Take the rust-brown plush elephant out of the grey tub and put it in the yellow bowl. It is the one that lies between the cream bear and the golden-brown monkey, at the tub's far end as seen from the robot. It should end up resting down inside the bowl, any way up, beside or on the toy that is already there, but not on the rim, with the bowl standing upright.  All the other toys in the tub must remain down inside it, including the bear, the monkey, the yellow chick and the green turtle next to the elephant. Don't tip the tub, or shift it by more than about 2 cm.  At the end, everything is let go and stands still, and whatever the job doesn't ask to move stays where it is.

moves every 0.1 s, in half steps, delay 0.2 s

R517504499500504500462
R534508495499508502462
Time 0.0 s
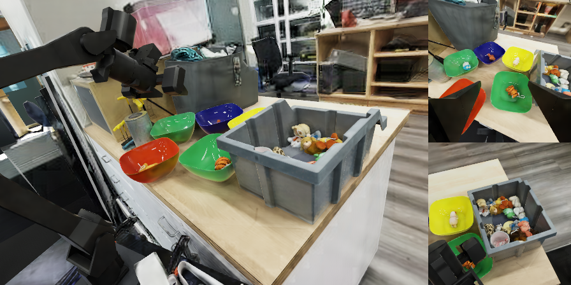C528 R462538400539564566587498451087

R573516488498518503478
R600524486498526503500
R621530482498530503506
R622530483498530503500
R625536482496530502500
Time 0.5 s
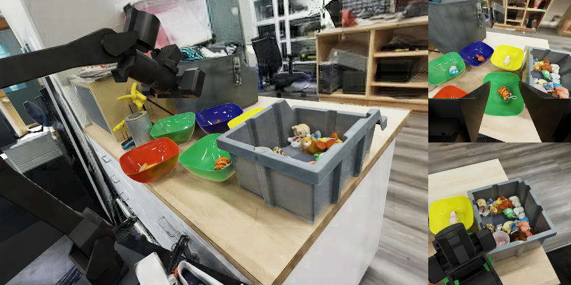C528 R477542398546566559580499439051

R625536482498532503500
R625538482498532503500
R625542482498532503500
R624546481495530504500
R621544482498530503500
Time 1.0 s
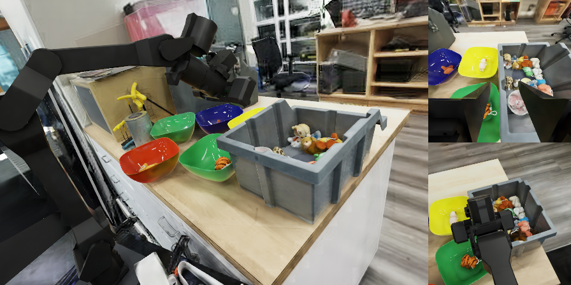C528 R505551394556569545563500422050

R620546479498530503500
R622548480498530503500
R616548481498530503500
R608548483496528502500
R578534486496520502500
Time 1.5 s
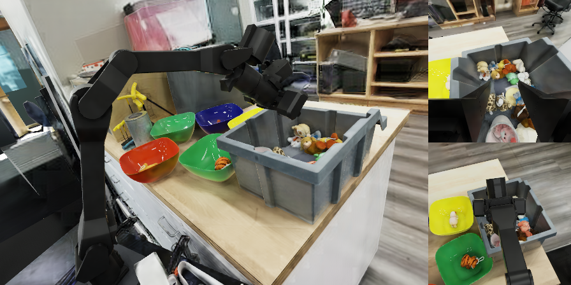C528 R538565389564573526538499408050

R550524491498514503500
R522510495499506502500
R508500498
hold
hold
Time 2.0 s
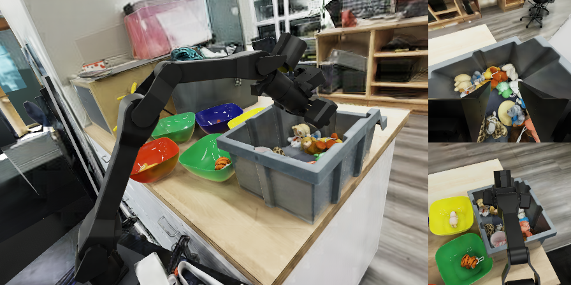C528 R552572387565575515525498403050

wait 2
R507512504
R514522508500502500500
R526546516500506500500
R535562523502508501500
R537568524502508501500
R533566522499508502500
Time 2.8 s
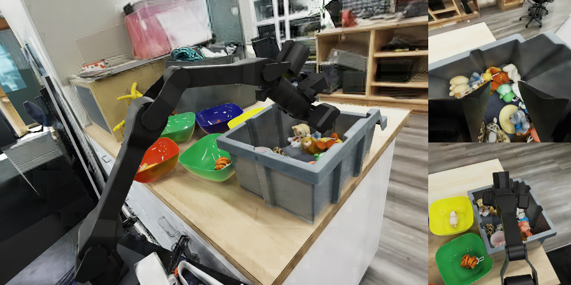C528 R556579389565575514524497403050

R525550517
R519536511
R514534504
R514532504
R511530502
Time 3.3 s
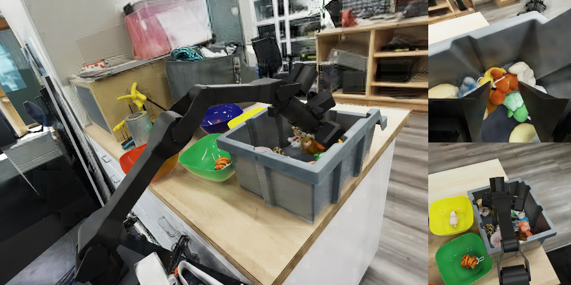C528 R562592394565575511520497402050

R509526501
R503516502
R503508499
R500506500
R497506501
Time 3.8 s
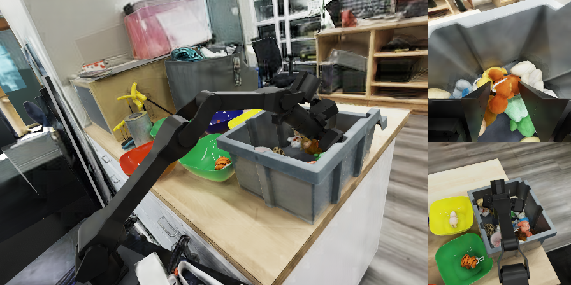C528 R564597394566574511519497402050

R499506497
R499506497
R499504497
hold
R500504500
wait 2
R498502499500502500495
R500502500500502500495
R500502500502500501490
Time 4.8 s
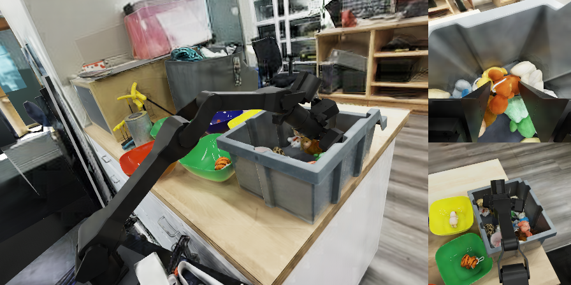C528 R564597394566574511519497402048

R501500498502500501490
R499504497500500500490
R500500500500500500490
R500496500500500500490
R502496501501500498490
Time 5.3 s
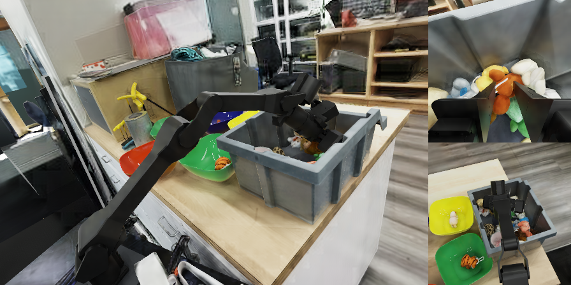C528 R564598394565575511519497402029

R502498501501500498490
R500498500500500500495
R500498500500500500490
R500498500500500500495
R500500500500500500495
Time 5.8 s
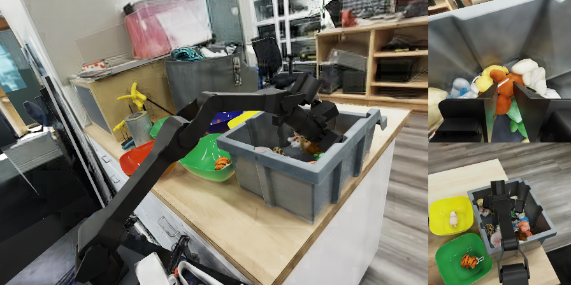C528 R564598394565575511519497402022

R500498500500500500495
R500498500500500500505
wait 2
R494486499
R485478498
R479462497
R475454494
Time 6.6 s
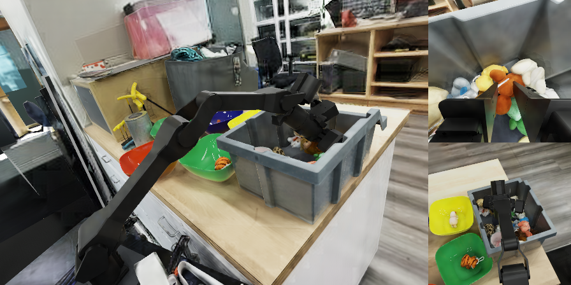C528 R563597394565575510519497402022

R477434488
R478420487499502497500
R471398490501500494500
R468384495503498490500
R463376511504492486500
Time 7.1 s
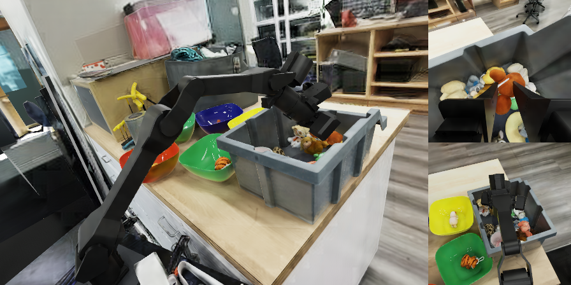C528 R558582392566575510519497402022

R460380523503490483500
R444396539503488483500
R430410551503488488500
R412446564500488496500
R402470569499488502500
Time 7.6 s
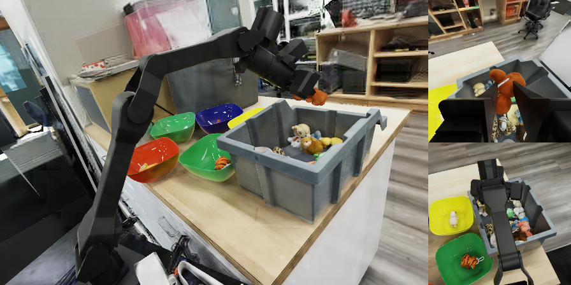C528 R547553397573566518526497403022

R397492573498488508500
R397504573496488511500
R403524575496490511500
R411540577496490511500
R431570575493490515500
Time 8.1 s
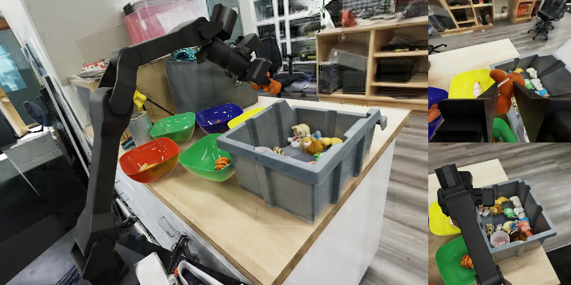C528 R525548414569568524535497406022

R446586570492490516500
R461596565493492515500
R467592562494492513500
R478566545497496510500
R486542527499498506500
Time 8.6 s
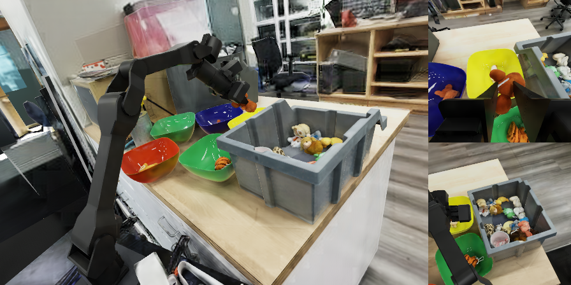C528 R508567433558578525544496410022

R493518512
R498504503
hold
hold
hold
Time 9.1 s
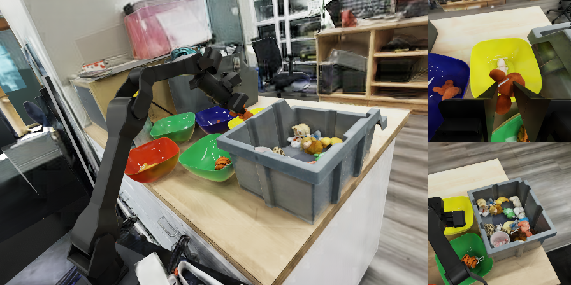C528 R505575437554580524545497411022

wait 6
R503512502499500502500
R504526505498500503500
R511550504494500506500
R515570507494498510500
R515562507495500509500
R511550504497500505500
R509536505
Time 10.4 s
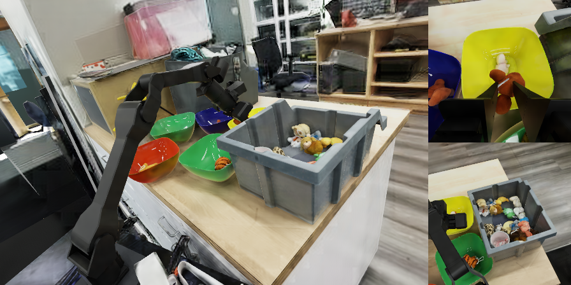C528 R507585438550584522545496411022

R511534504
R511530502
R508524502
R503516502
R502506501
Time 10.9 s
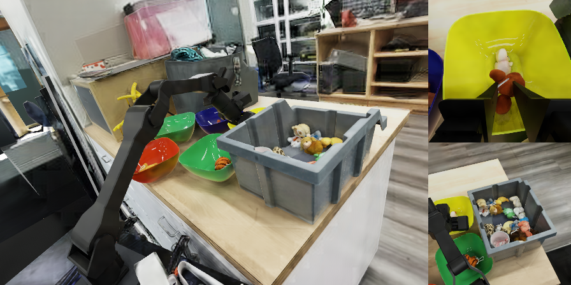C528 R510594439549585521545497411022

hold
hold
hold
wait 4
R499502497499500502524
R498502499499500502524
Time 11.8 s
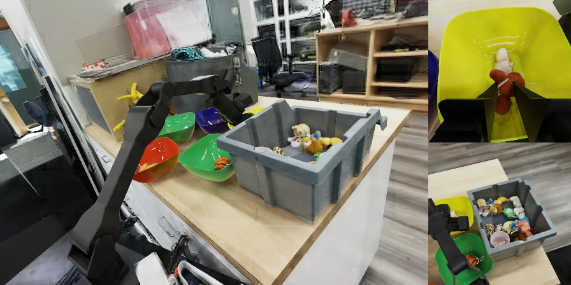C528 R510595439549585521545496411022

R500500500500500500514
hold
hold
hold
hold
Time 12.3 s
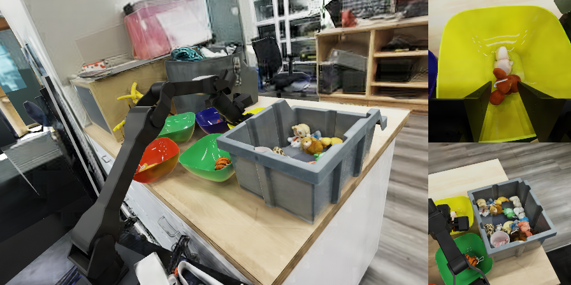C528 R510596439548585521545496411047

R493486496
R487472494
R478442489501500498500
R471420487500500496500
R467406485503500495500
R468406483504500493500
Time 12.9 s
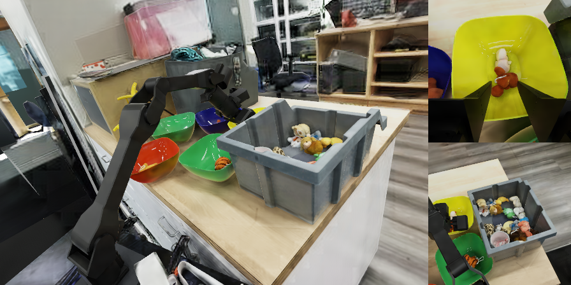C528 R507588438549585521545496411046

R475430487
R483454490
R491480495
R499492497
R500500500
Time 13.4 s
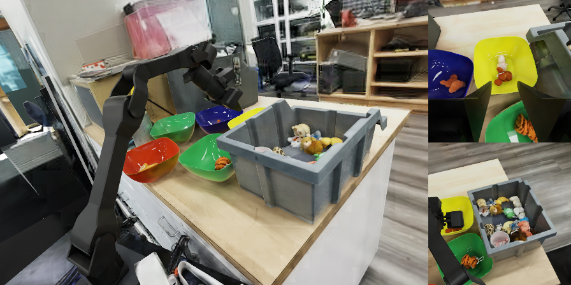C528 R501570435552582523546496411046

hold
hold
hold
hold
hold
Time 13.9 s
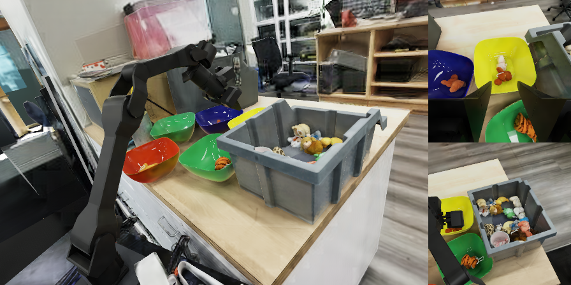C528 R501569435552582523545496411046

hold
hold
hold
hold
hold
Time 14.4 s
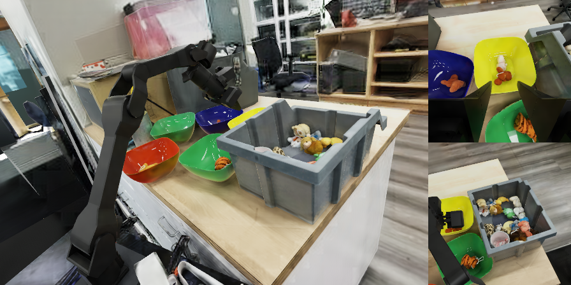C528 R501569435552582523545496411046

hold
hold
hold
hold
hold
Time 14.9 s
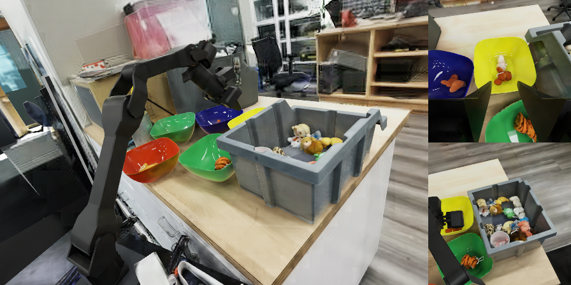C528 R501569435552582523545496411046

done
